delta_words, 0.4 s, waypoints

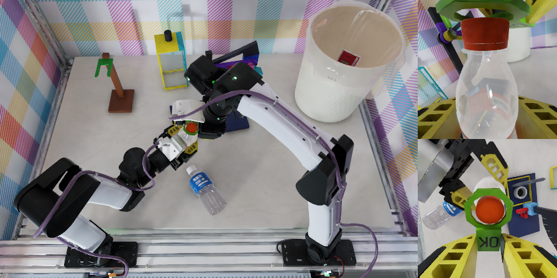R -18 707 445, -28 95 17, 0 -17 98, 25. L -69 782 462, 71 1 71, 67 31 -68, 50. Camera 948, -1 87 50, 100 1 0

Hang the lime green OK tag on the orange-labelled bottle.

R down 4 away 2 tipright 1 close 25 L up 2 tipaway 0 close 7
